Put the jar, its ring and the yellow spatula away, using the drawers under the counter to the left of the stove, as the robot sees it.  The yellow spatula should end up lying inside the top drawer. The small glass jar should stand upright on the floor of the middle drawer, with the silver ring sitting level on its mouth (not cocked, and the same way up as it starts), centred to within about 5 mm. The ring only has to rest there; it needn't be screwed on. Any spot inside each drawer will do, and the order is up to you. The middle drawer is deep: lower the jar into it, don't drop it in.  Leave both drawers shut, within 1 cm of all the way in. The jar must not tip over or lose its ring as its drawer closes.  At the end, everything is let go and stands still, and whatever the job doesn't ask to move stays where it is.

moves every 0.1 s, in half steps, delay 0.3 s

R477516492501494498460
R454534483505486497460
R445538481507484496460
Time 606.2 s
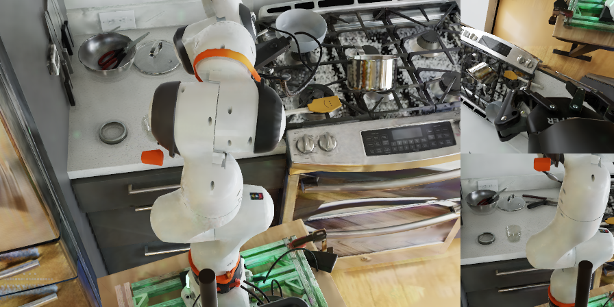C552 R524773518531595499418526449088e500672405

R438542475509482494460
R435542472511482493461
R430542469513480493471
R445530473513484493481
R443532474513484493491
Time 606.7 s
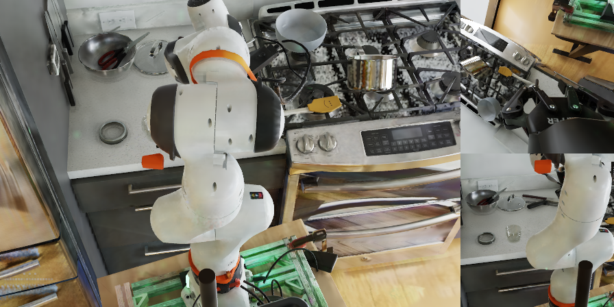C552 R516780516532595502423527443050e500672404

R441534472513482493500
R432540470514480492500
R446530475511484495500
R444532475511484495500
R442534476513482495500
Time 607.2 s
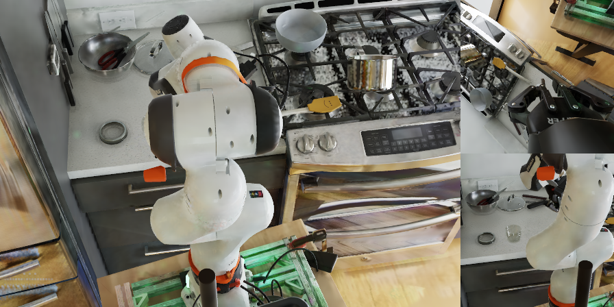C552 R504789512535593510431533435026e499672401

R433540474515480494500
R446532477511484495500
R444534475511484495500
R441536478511482495500
R430544477513480495500
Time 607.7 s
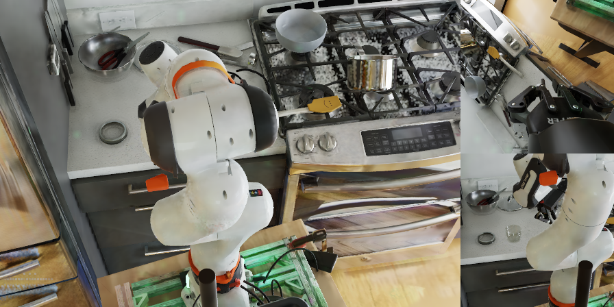C552 R492797507537591518440538430026e497672400

R443538480509484496500
R441542480507484496500
R437546481509482496500
R427552480509480496500
R440544483507484496500
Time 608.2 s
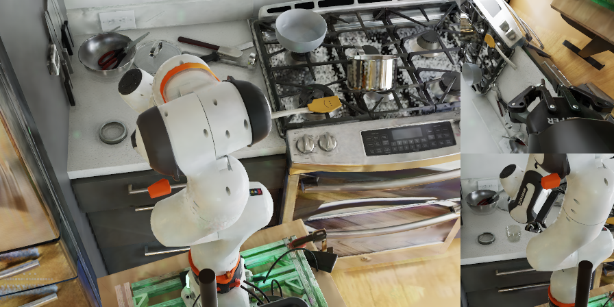C552 R481804502537589527450544426026e495672401

R437546481507484496500
R433546482507484496500
R425552481509480496500
R436542486506484498500
R431544489506484498500
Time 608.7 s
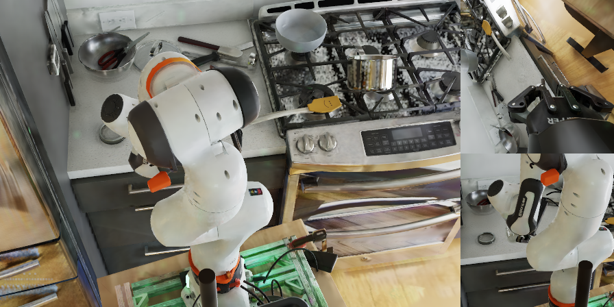C552 R471811498537586535460549423026e491672407

R425546491508484498500
R416552487509480496500
R431542489507486496500
R431544489507486494500
R430546492509484494500
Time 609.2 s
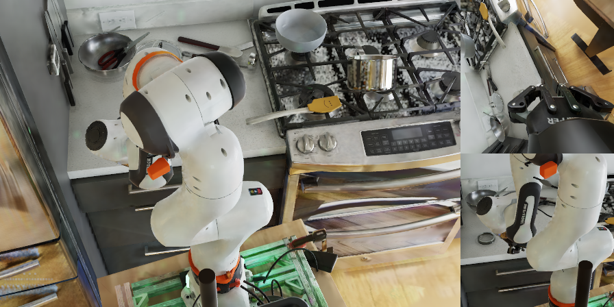C552 R459820493535583543471553421026e486672416

R421550490511480493500
R434544493509486494500
R435552496509484494500
R435562503511482493500
R431572504511478493500
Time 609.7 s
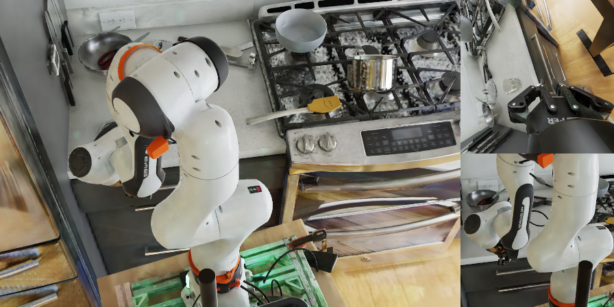C552 R448828489532580550482557420026e480675428

R443562505509484496500
R455572516509482496500
R466576530509480496500
R477580537511480495500
R482576536509484496500e448566570
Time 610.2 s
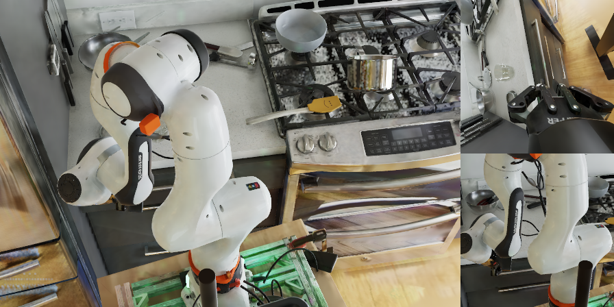C552 R438837487529577557494561421026e471682442

R488566534507488496500e455560555
R490554534507490496500
R492540533508490498500
R496532530508492498500
R496524526508494500500
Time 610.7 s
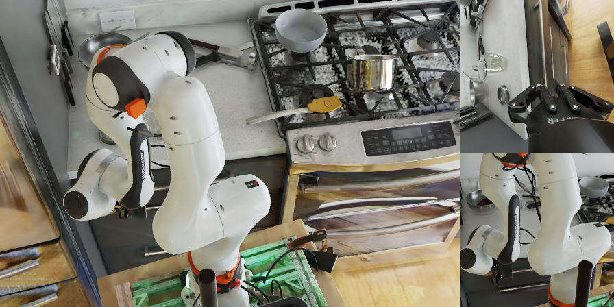C552 R436850491524574563505564423026e465691454

R496520524508494500500
R495518522506494500500
R497518521506494500500
R498518523506494500500
R497512519506496500500
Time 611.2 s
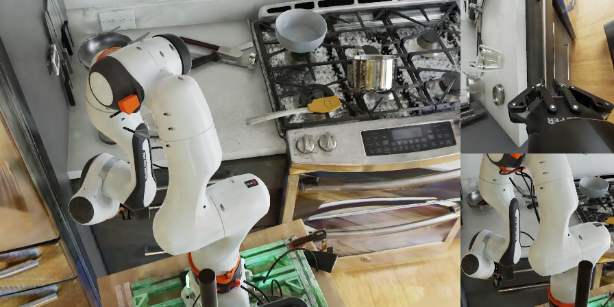C552 R436855494523573565509565424026e462696458

R496508516506498500500
R495502514506498500500
R493500514506498500500
R495498514506498500500
R495498514
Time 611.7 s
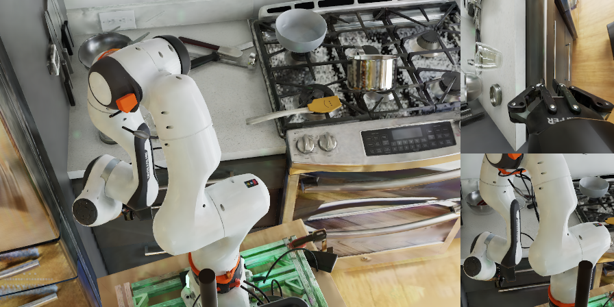C552 R436858496522572566511565425026e461699461

R496500509
R497500505
hold
hold
hold
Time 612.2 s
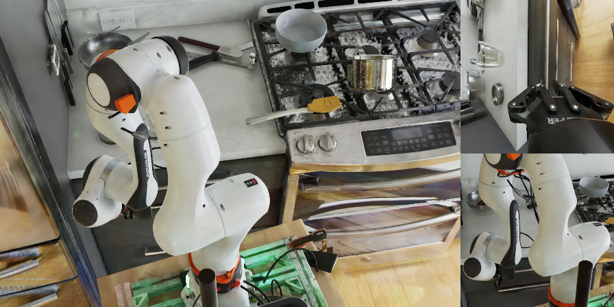C552 R436858497521571568512567427026e460699460

hold
R503514512
R506528521
R506528521
R506534521
R505532519
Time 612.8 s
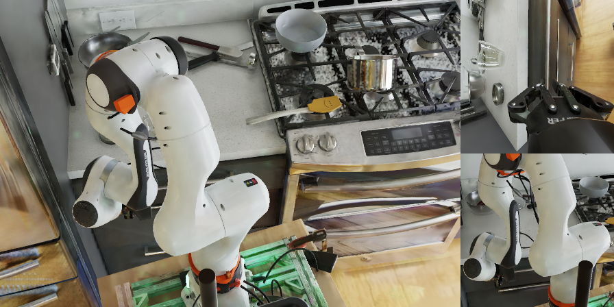C552 R436858498521570568512567427026e459700461

R505530519
R504522515
R504518514
R503516512
R505516513
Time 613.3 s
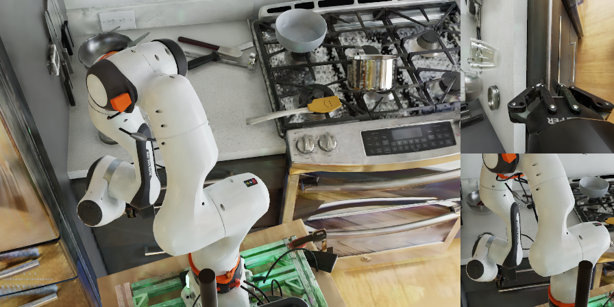C552 R437863502521570569512568427026e458704464

R505516513
R507518513
R504514509
R503510505
R502506501
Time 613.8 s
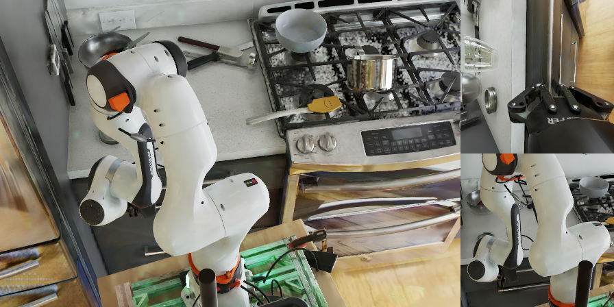C552 R437865504521570569512568428026e458707466

R502504501
R504502499
hold
hold
R499500496
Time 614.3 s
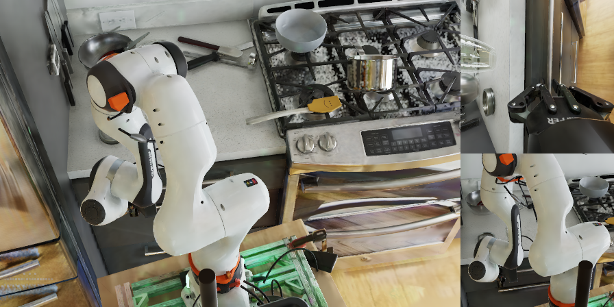C552 R437867505521570569512568428026e458708467

R497500495
R495500495
R497500497
hold
hold
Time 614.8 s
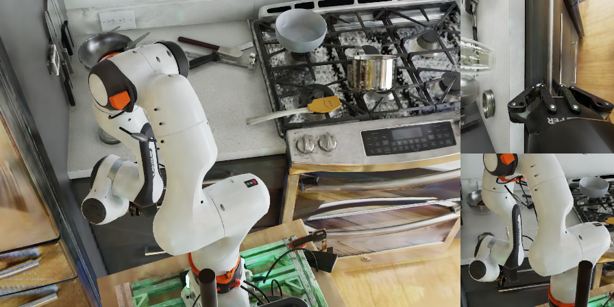C552 R438867506521570568511568427026e459708468

hold
R501500498498500501474
R501500498498500501474
R499500498498500501477
R501496502500500500487
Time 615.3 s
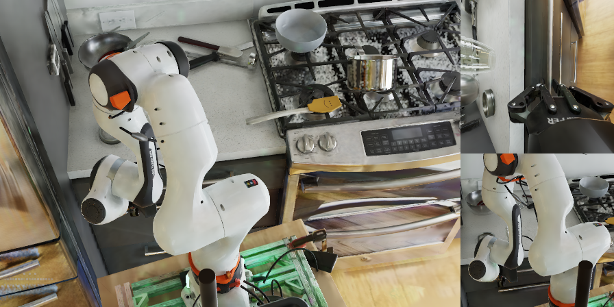C552 R438867505521570568511568427025e459708468

R501496502500500500487
R501496502500500500487
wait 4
R505498478496500499490
R506498453489500499490
R510498429484500496490
R514498405478500495490
R518498386476500496490
R519498375474502495490
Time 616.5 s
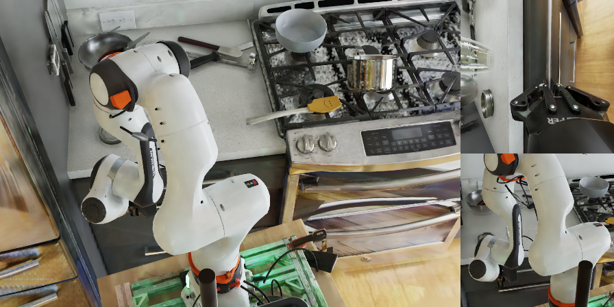C552 R438867505521571567511566426014e459708468

R520498371474502495490
R520498371474502495490
R519498375474502495490
R518498379474502495490
R515498409480502495490
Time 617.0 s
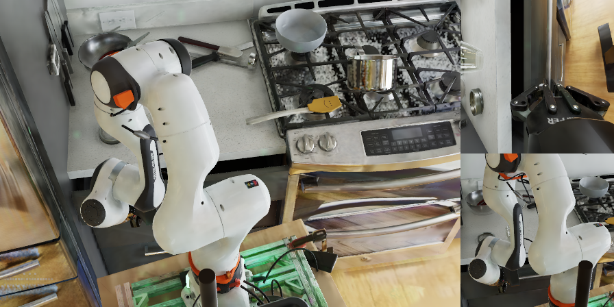C552 R440867491521578559513557419014e460705466

R513498416482502494490
R511498425484502496490
R511498431484504496490
R509498442487504497490
R510498444489504497490
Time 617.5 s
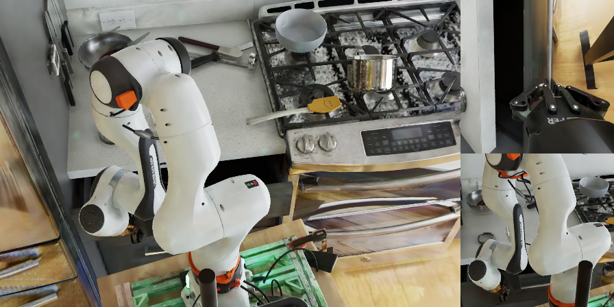C552 R442868476522584550514548413013e461702464

R509498446489504497490
R509498448489504497490
R509498448488502495490
R509498448489502497490
R509498448489502497490
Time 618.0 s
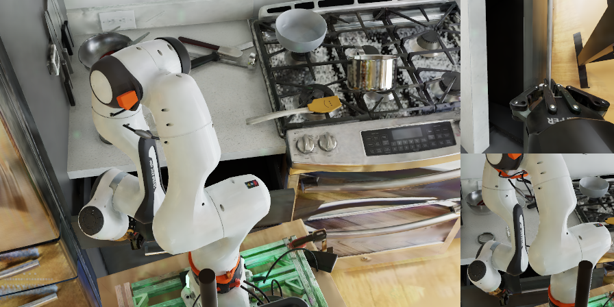C552 R443868470523586546514544411013e461701463

R509498448489504497490
R509498454491504496490
R506498461493504496490
R506498467493504496490
R504498470495502497490
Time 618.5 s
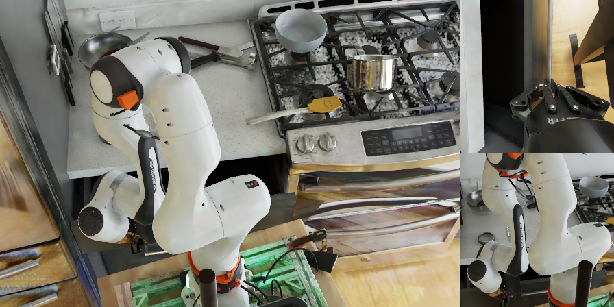C552 R443868467523587543514541410013e461701463

R505498472495502497490
R505498474495502497490
R505498474
R505498478
R502498485
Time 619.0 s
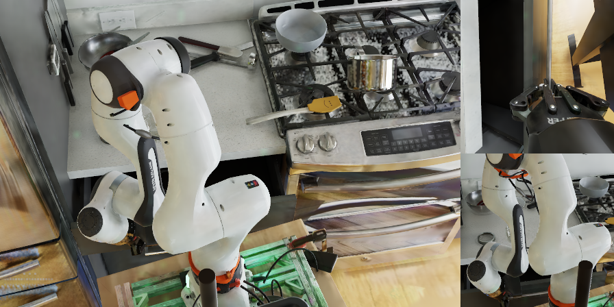C552 R443868465524588542514539409013e461701463

R502498493
hold
R501498510
R499498513
R499498513
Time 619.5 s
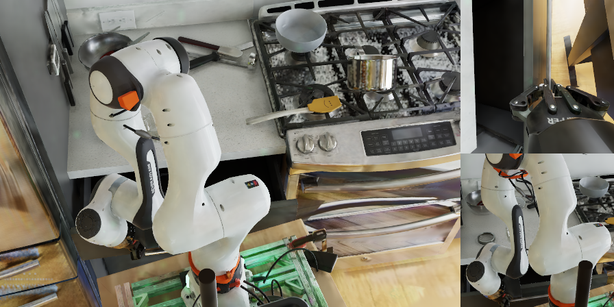C552 R444868461525589539514536408013e460701462

R499498513
R499498513
R499498513
R499498513
R499498513
R499498513504500499516
R499498513504500499516
R499498513502502501516
R500502506502500499507
R498502509
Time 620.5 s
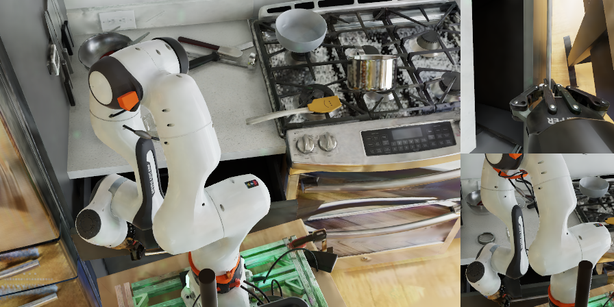C552 R444868460525589539514536408013e460701462

R500502506
R499502504
R499502504
R499502504
R499504502
hold
R495468489
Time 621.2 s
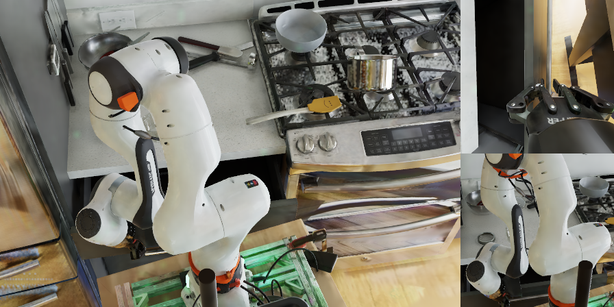C552 R444867462525588540514537408029e460700461

R490432476
R494388479
R504350482496498501500
R536346518491496504500
R566352553489494505500
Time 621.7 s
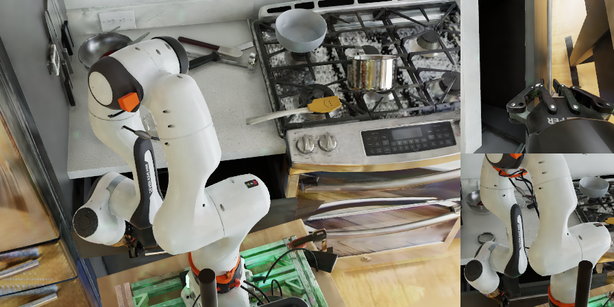C552 R443864462526587541513539409029e462697458

R591368579487492505500
R601384585485494506500
R592408573485494506500
R577426558487494505500
R566442545487494507500
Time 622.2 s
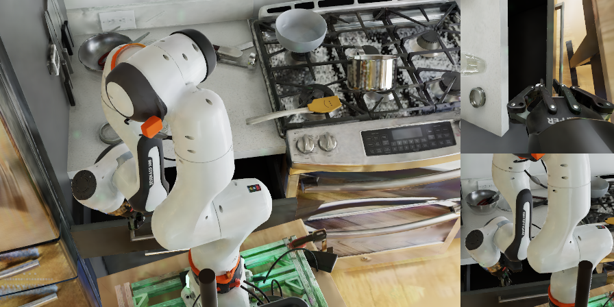C552 R447840472525589538514535407029e476678437

R545462523489494507500
R545470523489494507500
R551472528489494507500
R557472537487494507500
R547478529489494507500
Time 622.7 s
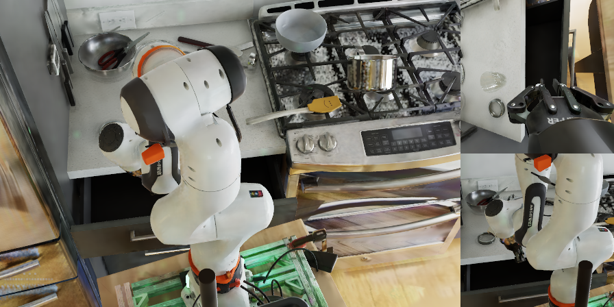C552 R460827487524591534515531406029e486673421

R549482530490494509500
R552484534490494509500
R559482542490494509500
R549488537491494506500
R550490541491494506500
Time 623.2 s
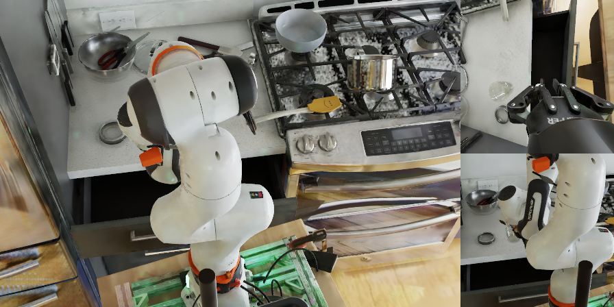C552 R469822495523593530516527405029e490672417

R553494544491494506500
R563494552492494508500
R552500542491496506500
R555506545491496506500
R558514547491494506500
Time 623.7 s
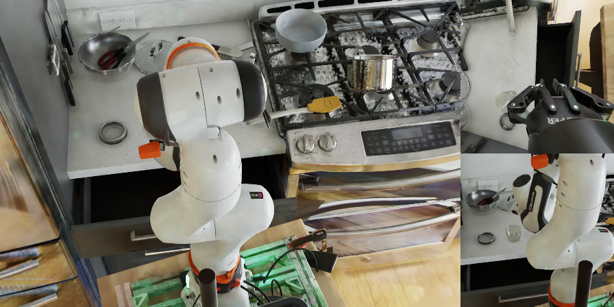C552 R481817504521594525518522404029e494672417

R568516553489494507500
R557518545491496504500
R560520548491496504500
R565522549493494504500
R574524555491494504500
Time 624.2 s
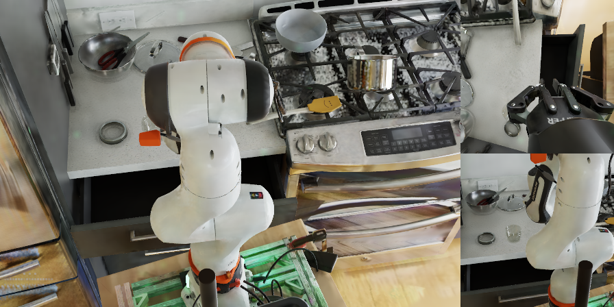C552 R492815512519596522518519404029e496672419

R564522547493496504500
R567524549493496504500
R569524550492496502500
R579524556490494503500
R568522546492496502500
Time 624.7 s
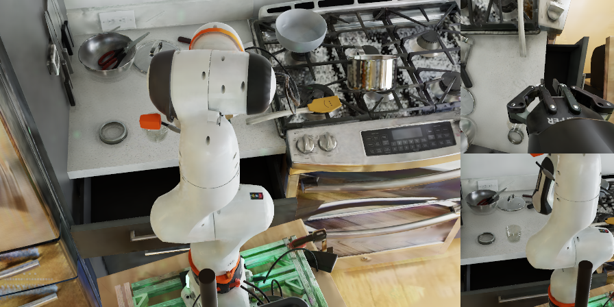C552 R505815521517597518519515403029e497673427

R570524548490496501500
R573524549490496501500
R580524553490496501500
R570524546490496503500
R572526547490496503500
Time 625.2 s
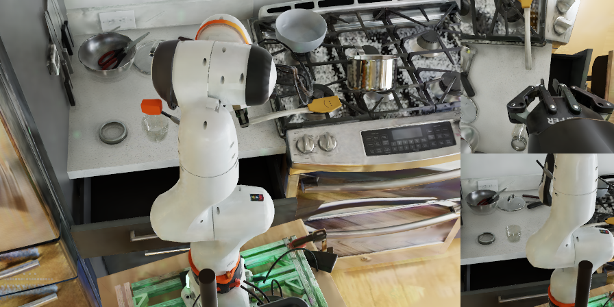C552 R517815530515598515521512403029e498675435

R573526549490496503500
R579526556490496503500
R564526547490496503500
R565528549490496503500
R565530551491496504500
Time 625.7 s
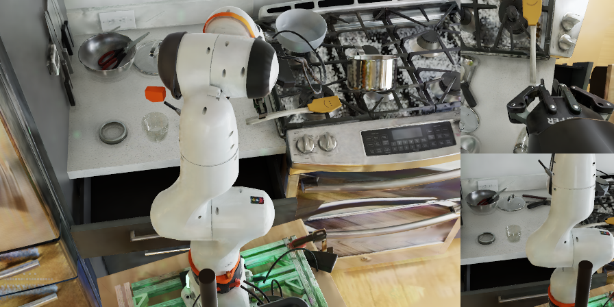C552 R530815538515598512522508403029e500678443

R568528553491496504500
R565528549491496504500
R555530543491498504500
R543530536493498506500
R533530531493498506500
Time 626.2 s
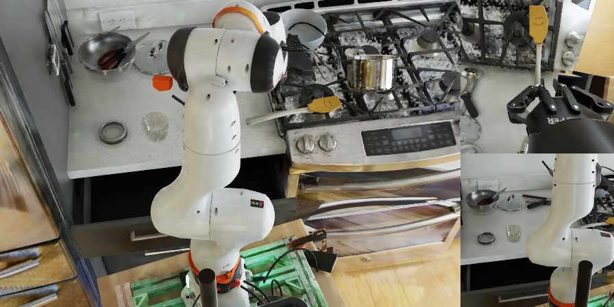C552 R541815546514599509524505403029e503682450

R527530526495498505500e513530540
R524528521495498505500
R521526517495498505500
R522526513495498503500
R524526512
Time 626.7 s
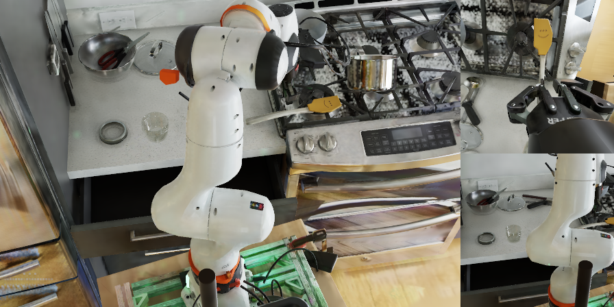C552 R550816552514599506524502403029e506686457

R523526510
R520526507
R516526504
R513526501
R510524499
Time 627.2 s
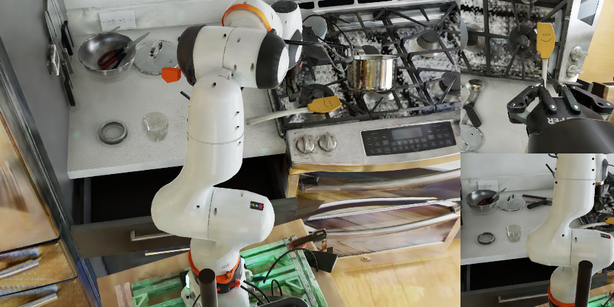C552 R552816555513599505525501403029e507688459

R510524497
R509524496
R510522497
R506516498
R501508502
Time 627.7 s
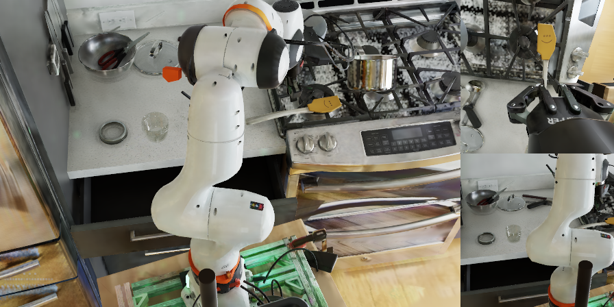C552 R553816556513599504525501403029e507689460

R497502503
R495498503
R494496502
R496496501
hold
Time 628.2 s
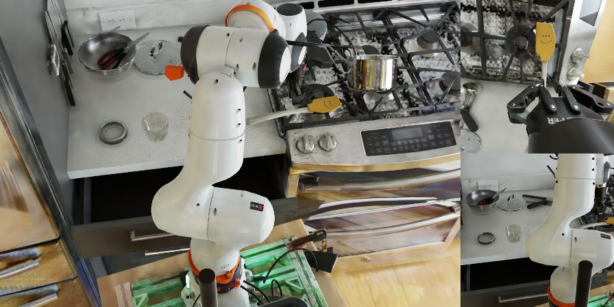C552 R555819555512599503525500403029e508691462

hold
hold
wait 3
R502520499500502500513
R505538503500504500513
R505548503500506500510
